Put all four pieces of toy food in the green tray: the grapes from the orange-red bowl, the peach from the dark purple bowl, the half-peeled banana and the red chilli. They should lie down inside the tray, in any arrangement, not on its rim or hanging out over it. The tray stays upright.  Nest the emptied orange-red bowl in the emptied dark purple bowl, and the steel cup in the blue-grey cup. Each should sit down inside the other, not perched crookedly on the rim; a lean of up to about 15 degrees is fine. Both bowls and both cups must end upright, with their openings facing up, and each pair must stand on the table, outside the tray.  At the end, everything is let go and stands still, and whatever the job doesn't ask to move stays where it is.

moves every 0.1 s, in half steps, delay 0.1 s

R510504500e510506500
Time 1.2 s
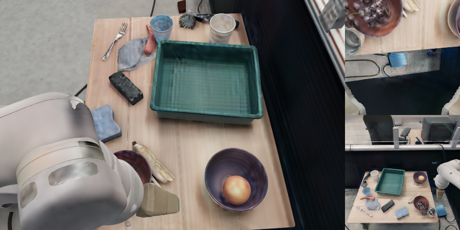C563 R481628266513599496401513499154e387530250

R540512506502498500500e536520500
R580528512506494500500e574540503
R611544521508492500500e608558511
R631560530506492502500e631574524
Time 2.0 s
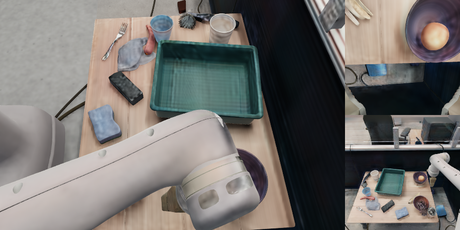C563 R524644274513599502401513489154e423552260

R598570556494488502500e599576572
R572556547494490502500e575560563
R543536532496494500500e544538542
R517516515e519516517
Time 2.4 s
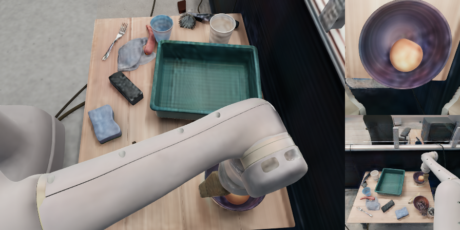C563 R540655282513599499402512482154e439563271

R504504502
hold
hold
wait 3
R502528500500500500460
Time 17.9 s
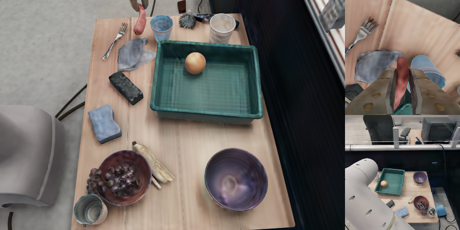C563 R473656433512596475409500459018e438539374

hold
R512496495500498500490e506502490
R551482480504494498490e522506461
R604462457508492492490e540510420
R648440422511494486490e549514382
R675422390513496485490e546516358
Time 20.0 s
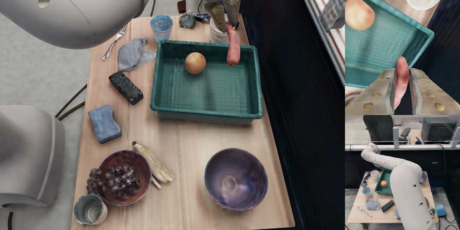C563 R544641383536592486414527457018e453555327

R561754473494500502490e550656542
R533678473494500502490e529610527
R509584486e511550513
R502520496
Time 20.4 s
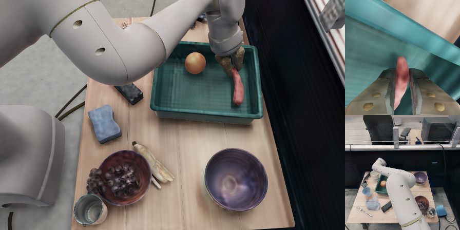C563 R552676379535592484414525456018e461576333

hold
hold
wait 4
R500500500500500500515
R500498500500500500515
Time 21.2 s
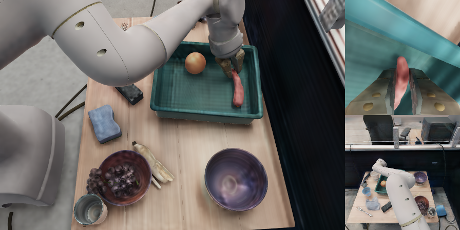C563 R552676379535592484414525456019e461577333

R500482500500500500512
R498466498
R487450485504506500500
R473444471506514500500
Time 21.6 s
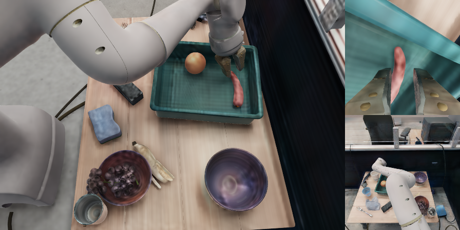C563 R551672379534593484413525457031e460573330

R456432444510522500500
R443424431512524503500
R439418419512526503500
R439418421512526501500
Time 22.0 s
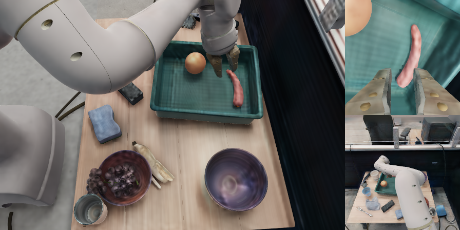C563 R540659367530594486407526475031e456562317

R464448450508516500500
R491476478
R496496498
hold
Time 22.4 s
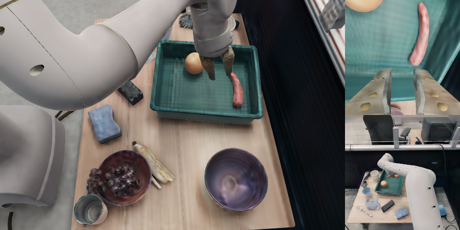C563 R535653361529595487405526482031e451555308

hold
hold
hold
R495500488500502500500e496498490
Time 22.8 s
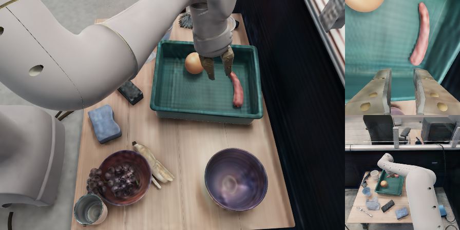C563 R535653361529595487405526482031e450554306

R484502451504510502500e486490463
R468504401508522504500e469480425
R448504352512534507500e447472390
R422504320514544509500e424464365
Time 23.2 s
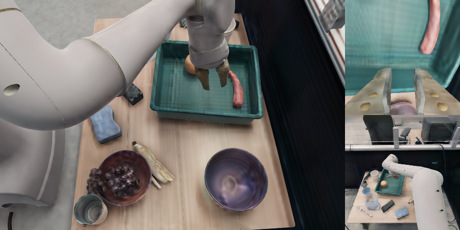C563 R528654345524597488403523497031e444551294

R397502297514552509500e398458353
R371500290516556509500e374452350
R347500295516560509500e354450357
R328500308514562511500e339450375
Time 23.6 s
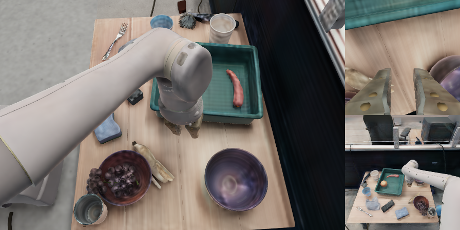C563 R502656306512599493408514537031e422542268

R319500330512562511500e334452397
R322498358510558508500e335454421
R331498386510552508500e346458443
R354500413508544506500e369466464
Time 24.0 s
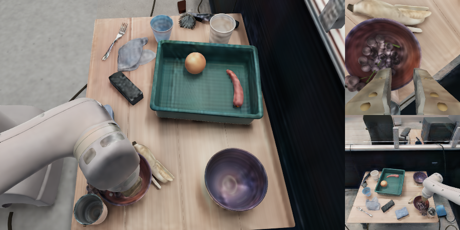C563 R466657278502600498431503572031e393534250

R387500439504534504500e401474480
R433498465502520504500e440486489
R475498487502508502500e476494497
R496500498
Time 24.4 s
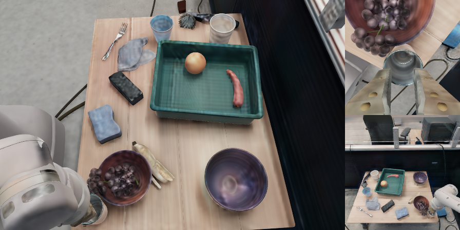C563 R450657270499600500443499582031e378530246

hold
hold
hold
R502500498500500498540
R502500500500500498540
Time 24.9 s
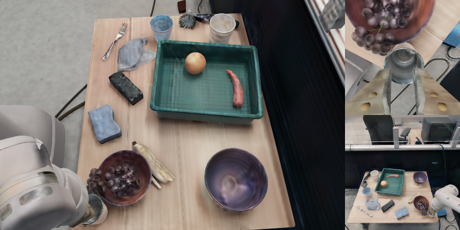C563 R450657270500600501443499582045e377530246

R498500498498500500540
R500500498498500500529
R500500500500500500516
R500500500500500500505
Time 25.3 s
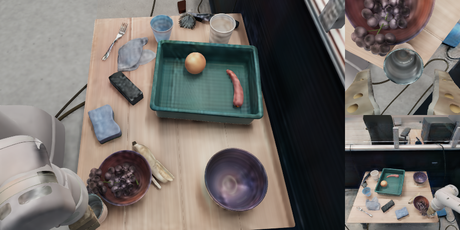C563 R450657270500600500443500582092e377530246

hold
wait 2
R500516500
R500528500
R498532502
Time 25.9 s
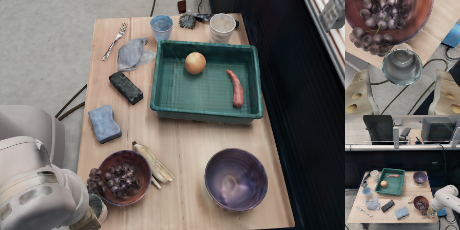C563 R450659270500600500444501583092e378531246

R498528504
R498522504
R498520502
R498516502
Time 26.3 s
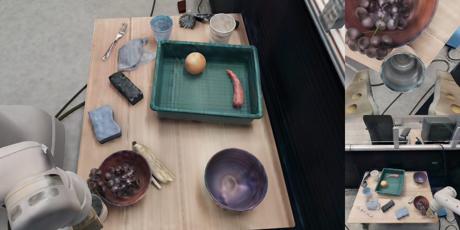C563 R450663270500600500444500583092e380533245

R498516502
R500516502
R498516502
R498512504
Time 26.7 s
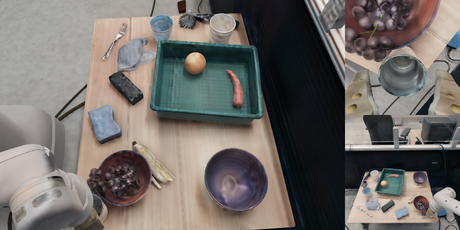C563 R450665270500600500444500583092e381534245

R498508502
R500506502
R500504502
R500504502
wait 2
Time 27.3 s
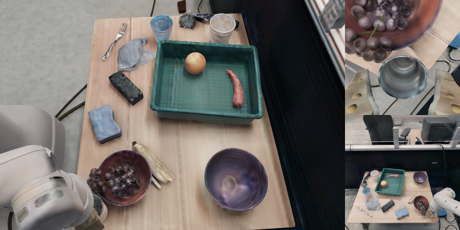C563 R450666270500600500443500582092e382534244

hold
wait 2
R500500500500500500460
R500500500500500500460
R500500500500500500460
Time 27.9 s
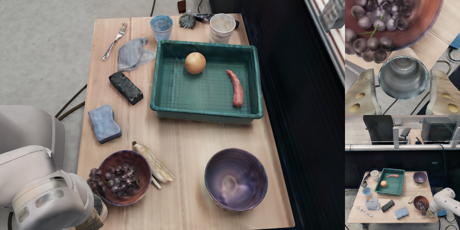C563 R450666270500600500443500582075e382535244

R500500500500500500460
R500500500500500500460
R500500500500500500460
R500482496
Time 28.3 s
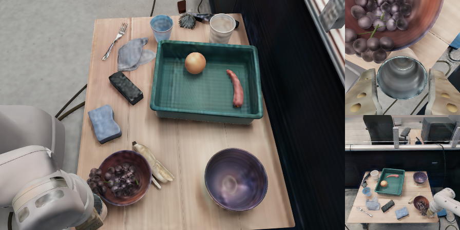C563 R450666270500600500443500582074e381534245

R500464492
R505436482
R507418480
R507408476
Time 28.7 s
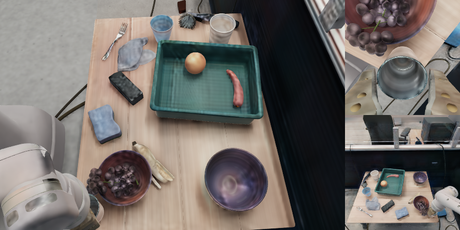C563 R450657268499600500443499582074e377530246

R505408476
R505442484
R504476494
R502494500
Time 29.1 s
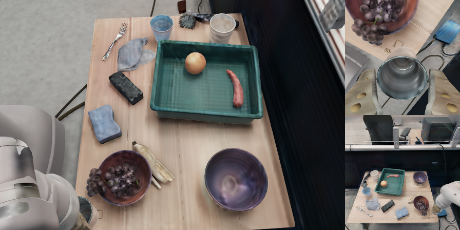C563 R450646265500600500444500583074e371525248

R502494500
R502494500
hold
hold
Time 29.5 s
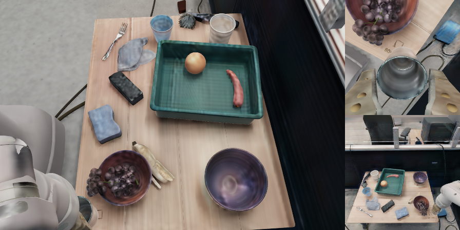C563 R451645265500600500443500582074e371525249

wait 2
R500476500
R500450500
R502462498
R502488498
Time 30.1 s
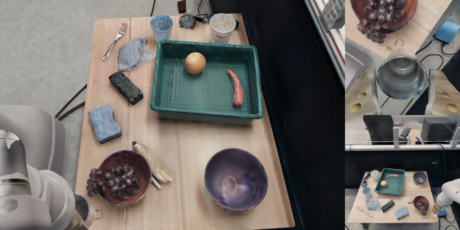C563 R451639265500600500443500582074e370523250

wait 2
R506500506e506502500
R525500521500498500490e526506501
R556498547500494500490e554512504
R583500574502488498490e584520510
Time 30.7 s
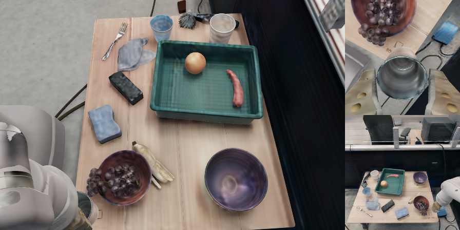C563 R456638269500600500442500582074e375524251

R602502599502486498490e605524517
R613502625502484500490e627530530
R619502655502482500490e642534546
R618504681502482500490e651538567
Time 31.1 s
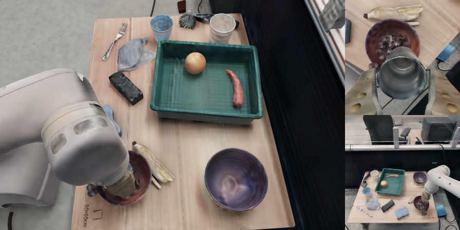C563 R477637291501600501435500576074e397529258

R609504705502480500490e654540587
R596506726502478500490e653544607
R577508742500478500490e645544626
R557510753500480502490e634544646
